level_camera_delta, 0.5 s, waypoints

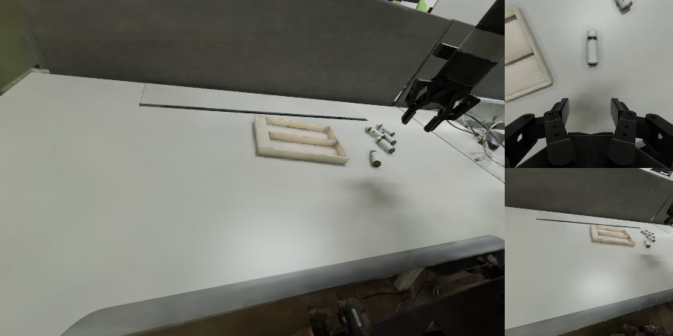R 468 182 460, -1 100 1, 96 1 -30, 50. Camera 371, 14 67 73, 98 -20 0

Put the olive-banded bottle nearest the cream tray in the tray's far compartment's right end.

R516574530499496499499
